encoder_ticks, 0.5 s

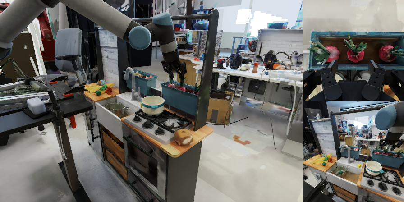R joints -219 -35 66 -138 -77 -39, 784 -387 222, 38 0 -93, 4 -100 2, 60. Camera 154 -957 451, 58 71 -39, 77 -63 0
-443,1651,2796,476,1177,1601,60

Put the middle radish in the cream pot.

-444,1659,2790,477,1178,1604,60
